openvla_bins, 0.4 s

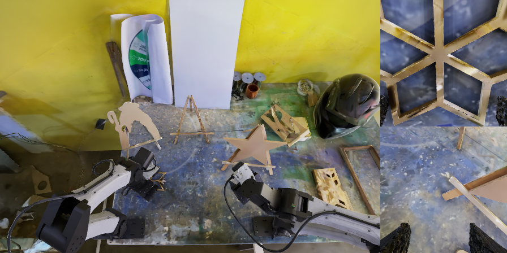R 171 192 830, -37 -21 90, 78 -60 18, 53. L -199 261 940, 1 51 86, 84 46 -28, 94. Camera 955, -1 -51 -86

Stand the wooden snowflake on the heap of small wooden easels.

128 128 128 128 127 128 146 129 128 127 128 128 128 248
